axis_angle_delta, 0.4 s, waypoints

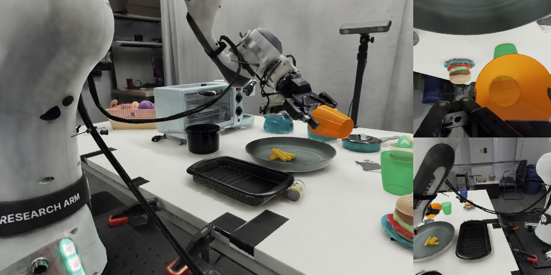R 610 -129 125, -24 -80 -55, 94 -32 6, 77. Camera -60 -392 279, 66 70 -26, 72 -69 -4

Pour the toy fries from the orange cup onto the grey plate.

position: 0.0 -2.8 -0.9; rotation: 0.91 -0.40 -0.10 37.4; gripper: 3.8
